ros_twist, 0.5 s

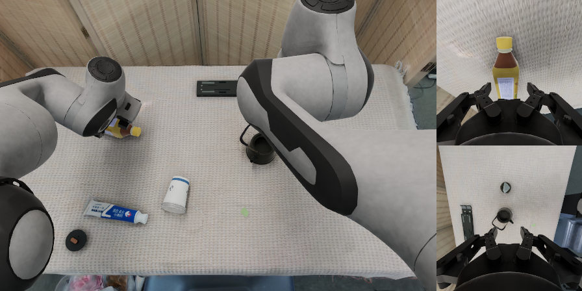R 513 -200 266, -1 0 -100, -100 2 1, 56. L 649 301 67, 12 35 -93, -93 37 2, 85. Camera 209 -41 855, 39 -1 -92, -6 -100 -2

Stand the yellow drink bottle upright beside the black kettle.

right_twist: {linear: {x: 0.002, y: 0.000, z: -0.001}, angular: {x: 0.00, y: -0.01, z: 0.00}}
right_gripper: {position: 0.056}
left_twist: {linear: {x: 0.003, y: 0.012, z: -0.032}, angular: {x: 0.00, y: 0.00, z: 0.00}}
left_gripper: {position: 0.085}
